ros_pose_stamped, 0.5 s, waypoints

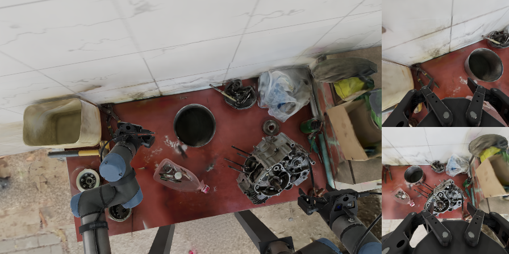R 372 -364 419, 47 1 -88, -1 -100 -1, 88. L 682 209 240, 42 -17 -89, -37 -93 0, 87. Camera 564 18 1343, 9 -2 -100, -18 -98 0
right_pose: {position: {x: 0.3719, y: -0.3635, z: 0.4190}, orientation: {x: -0.970, y: 0.006, z: -0.242, w: 0.006}}
right_gripper: {position: 0.0876}
left_pose: {position: {x: 0.6815, y: 0.2095, z: 0.2397}, orientation: {x: 0.955, y: -0.181, z: 0.231, w: 0.046}}
left_gripper: {position: 0.0870}

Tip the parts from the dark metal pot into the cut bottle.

left_pose: {position: {x: 0.6379, y: 0.2721, z: 0.2977}, orientation: {x: 0.960, y: -0.143, z: 0.237, w: 0.039}}
left_gripper: {position: 0.0873}
